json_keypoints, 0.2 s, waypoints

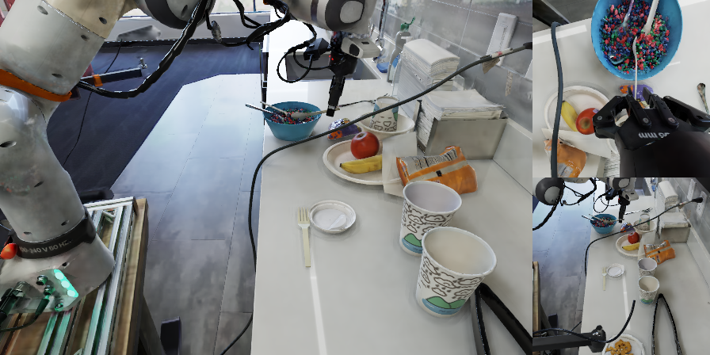R 666 293 80, -13 7 -99, 46 89 0, 32. Camera 292 -540 446, 17 82 -55, 97 -23 -4
{"arm": {"points": [682.2, 284.6, 198.1, 654.0, 270.0, 79.5, 678.0, 316.5, 79.6]}}

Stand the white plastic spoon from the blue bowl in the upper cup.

{"arm": {"points": [680.3, 282.2, 201.2, 652.9, 266.1, 82.6, 676.7, 312.6, 82.3]}}
